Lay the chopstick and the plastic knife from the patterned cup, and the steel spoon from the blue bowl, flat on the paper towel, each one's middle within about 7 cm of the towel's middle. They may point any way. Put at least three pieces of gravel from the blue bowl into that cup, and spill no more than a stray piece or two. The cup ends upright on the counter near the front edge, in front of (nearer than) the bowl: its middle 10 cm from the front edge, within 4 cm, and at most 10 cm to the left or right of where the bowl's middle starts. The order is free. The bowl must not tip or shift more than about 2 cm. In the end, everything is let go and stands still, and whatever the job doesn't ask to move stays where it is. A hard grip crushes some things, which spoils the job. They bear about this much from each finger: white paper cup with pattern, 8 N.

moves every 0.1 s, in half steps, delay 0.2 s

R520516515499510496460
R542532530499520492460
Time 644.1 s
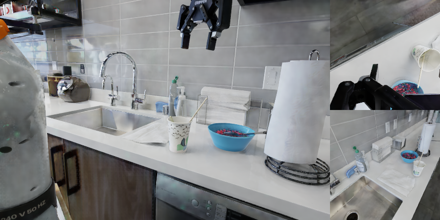C513 R521497370491599505446491584088e418437316

R561548542498528488460
R548542535497522492460
R552546533497524492469
R560544534497528490479
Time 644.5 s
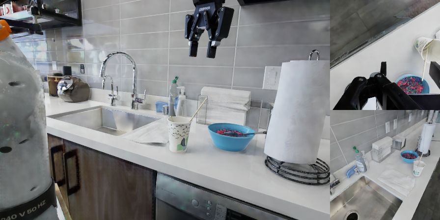C513 R526501374495600506453493588061e421436318

R567550539498532486488
R551538527497524490500
R553542527497526490500
R561542530496528487500
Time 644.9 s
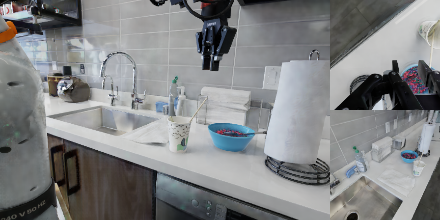C513 R534508381501600505465495594034e426434323

R570548535496532485500
R553538525496524487500
R557540528496526487500
R563540528496528487500
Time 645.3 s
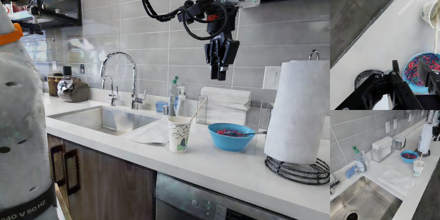C513 R541514386505600504476497597034e431434327

R572544536496532485500
R557532526495524489500
R563534530495524489500
R570536534496528487500
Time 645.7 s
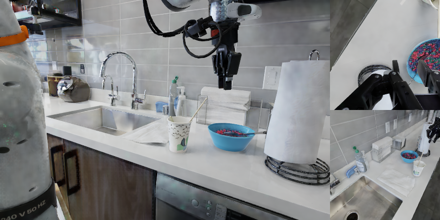C513 R548521391511599502489499599034e437434332

R580540539496532485500
R563532530498524488500
R564536533498524488500
R570538534498528488500
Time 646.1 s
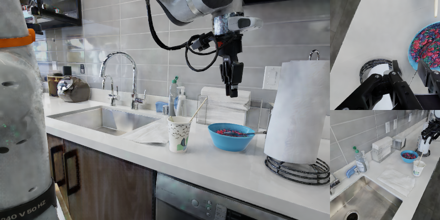C513 R556527396516599499502501600034e444434337

R577542541498532486500
R562532532497524490500
R566536533497524490500
R572540532498528488500
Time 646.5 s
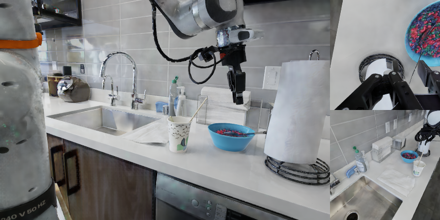C513 R564533401521598495515502599034e452436342

R576542534498530486500
R563536528498522488500
R557534526499520490500
R549530523499518490500
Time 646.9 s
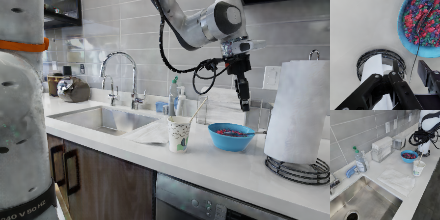C513 R572539405525596491528502596034e460439347

R546524518499516490500
R542520516499514492500
R537516511499512492500
R533512508499510492500
